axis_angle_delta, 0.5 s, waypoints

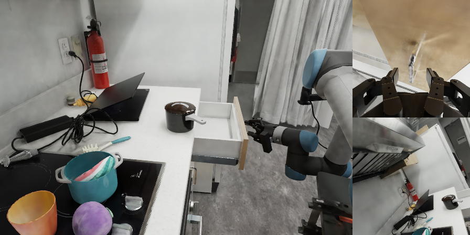R 468 -547 86, 84 -48 -24, 33 10 94, 48. Camera 375 444 614, 39 -81 -45, -90 -43 0

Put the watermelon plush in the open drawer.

position: -1.2 -2.2 2.0; rotation: -0.43 -0.42 -0.80 7.1; gripper: 6.1
